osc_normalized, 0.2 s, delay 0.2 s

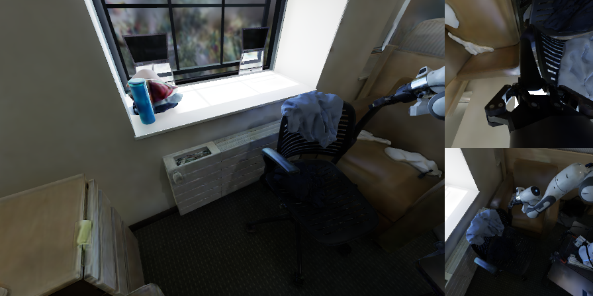R 750 -9 89, 64 5 -77, -8 100 0, 54. Camera 117 871 488, 74 -15 -65, -18 -98 1

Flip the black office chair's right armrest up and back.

[-0.004, -0.002, -0.004, 0.004, -0.001, -0.002, 0.67]
